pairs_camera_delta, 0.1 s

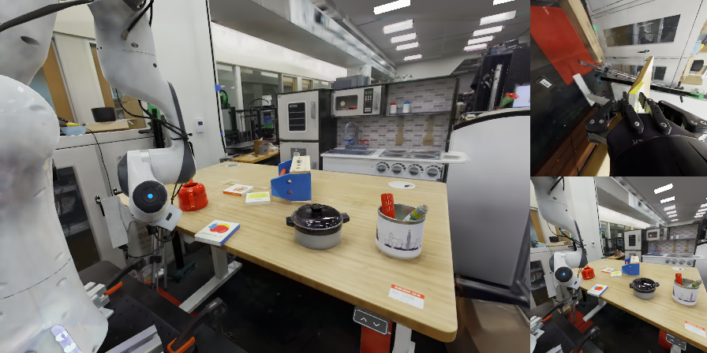R -409 140 787, -47 28 84, -34 -93 12, 33. Camera 331, -8 -96 -28

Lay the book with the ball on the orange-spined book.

position x=-2 y=-27 z=-8 rotation rx=+0.1 ry=+0.0 rz=+0.0 grip=-33
